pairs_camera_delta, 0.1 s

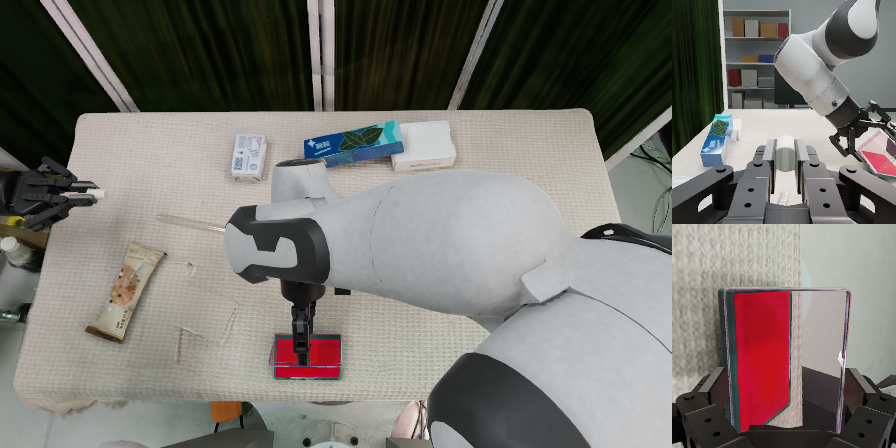R -53 211 778, 1 92 40, -2 40 -92, 77. L -413 -50 728, 100 0 0, 0 93 -38, 13. Camera 859, 1 -37 -93

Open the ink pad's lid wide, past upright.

R: position x=-4 y=-11 z=+7 rotation rx=-9.0 ry=-1.7 rz=+0.6 grip=-10 | L: position x=+0 y=+0 z=+0 grip=-10
